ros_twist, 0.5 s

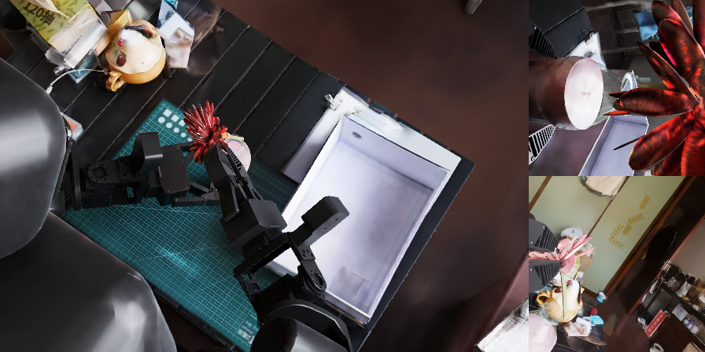R 326 7 261, 48 87 -2, 48 -29 -83, 6. L 371 8 105, 71 -64 -30, -67 -74 0, 61. Camera 61 -255 1139, 29 20 -94, 56 -83 0

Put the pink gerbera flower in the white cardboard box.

right_twist: {linear: {x: 0.017, y: -0.056, z: 0.061}, angular: {x: -0.01, y: 0.30, z: -0.28}}
right_gripper: {position: 0.000}
left_twist: {linear: {x: 0.000, y: 0.000, z: 0.000}, angular: {x: 0.00, y: 0.00, z: 0.00}}
left_gripper: {position: 0.021}
